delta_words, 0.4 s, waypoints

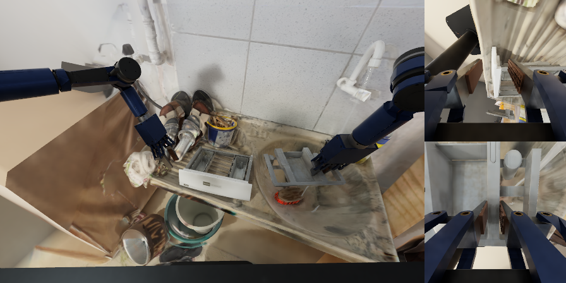R 333 475 343, -1 97 24, 100 1 2, 16. L -150 539 434, 43 83 -34, 28 24 93, 41. Base. Camera 619, 0 71 71, 100 0 0

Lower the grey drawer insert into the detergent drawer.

R left 92 up 2 away 36 tipnear 6 cw 9 close 16 L right 11 down 33 near 13 tipaway 0 close 1 B500500501
